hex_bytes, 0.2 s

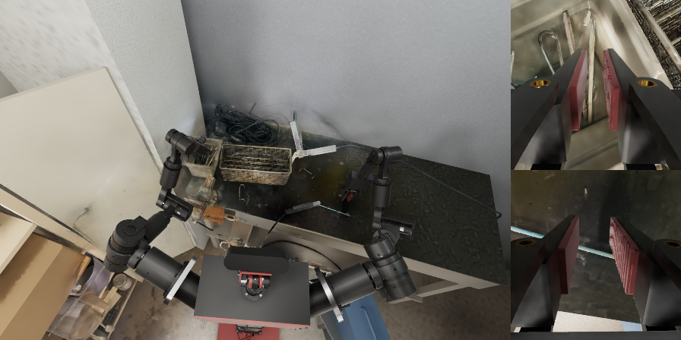R 480 1222 592, -3 100 -2, 100 2 -9, 25. L -211 1141 805, 24 87 42, 83 5 -56, 13. Camera 1314, 2 85 52, 100 -2 0

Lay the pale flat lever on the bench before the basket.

800800800800800800B587837BEA8A7B580F87CD35
